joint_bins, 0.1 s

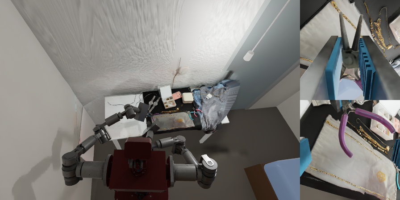R joints 150 -108 4 95 11 -122 -136, 398 -82 163, 75 -14 -65, 41 -68 61, 73. L joints -137 -103 149 -67 -39 65 -124, 495 -52 108, 22 -56 -80, 84 -31 44, 14. Camera -122 -37 1321, 54 -1 -84, 2 -100 3

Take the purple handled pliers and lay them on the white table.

128 128 128 128 128 128 128 254 128 129 126 128 129 133 137 0
